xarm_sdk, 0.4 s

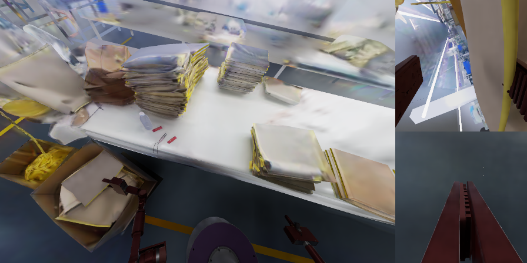R 380 -453 -203, 74 2 -67, 3 -100 0, 0. L 464 958 -147, 12 99 -9, -39 -3 -92, 60. Base. Camera 457 360 817, 50 -3 -87, 11 -99 9
right.set_servo_cartesian([379.8, -453.4, -203.5, -179.9, -47.6, 1.6])
right.set_gripper_position(0)
left.set_servo_cartesian([464.1, 957.6, -147.0, -95.5, 22.2, -9.3])
left.set_gripper_position(554)
base.move(0.0, 0.0, 0.0)

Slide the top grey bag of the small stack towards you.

right.set_servo_cartesian([377.4, -486.8, -110.6, -179.6, -66.0, 2.7])
left.set_servo_cartesian([456.4, 898.5, -97.2, -95.5, 21.4, -10.6])
left.set_gripper_position(555)
base.move(0.1, 0.0, -0.1)
